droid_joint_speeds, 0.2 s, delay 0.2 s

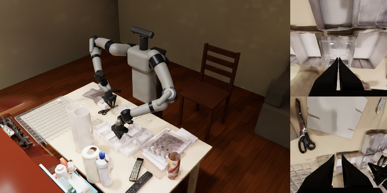R joints -18 89 -60 -146 -73 -31 -41, 235 -134 116, -1 26 -97, -3 97 26, 19. L joints -37 48 -63 -103 -60 -39 -58, 394 108 64, 0 -7 -100, 0 100 -7, 2. Torso joints 658. Base. Camera 1222 1062 1254, -62 -55 -56, -66 75 0

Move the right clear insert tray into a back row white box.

[0.00, 0.00, 0.00, 0.00, 0.00, 0.00, 0.00, 0.78, 0.00, -0.07, -0.02, 0.03, -0.01, 0.06, -0.09, 1.00, 0.000, 0.000, 0.000, 0.00]
